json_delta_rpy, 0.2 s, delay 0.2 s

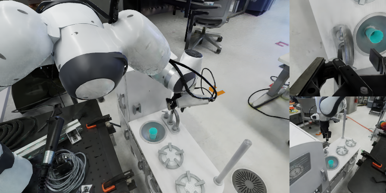R 694 134 196, -3 6 -100, -99 16 4, 50. Camera 320 -346 865, 27 67 -70, 93 -37 0

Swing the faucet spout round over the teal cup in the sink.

{"arm": {"position": {"x": -0.2, "y": 0.1, "z": -3.9}, "rotation": {"roll": 0.0, "pitch": 0.0, "yaw": -0.2}}}
